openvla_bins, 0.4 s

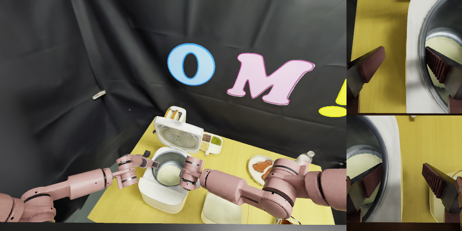R 104 321 861, 17 27 95, 93 27 -24, 64. L -125 259 922, 17 28 94, 93 26 -25, 64. Base. Camera 975, 0 -70 -71

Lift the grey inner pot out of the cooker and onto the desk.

128 128 128 129 127 129 203 128 128 130 128 129 128 203 128 128 128
